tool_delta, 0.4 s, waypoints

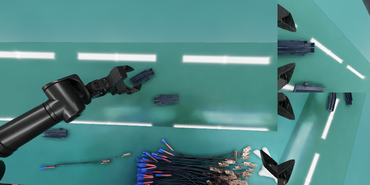R 434 504 -152, -21 82 53, 94 1 35, 92. L -46 654 114, 62 71 32, 46 0 -89, 75. Camera 725, -6 100 6, 100 6 0

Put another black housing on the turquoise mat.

L503503522501501499501
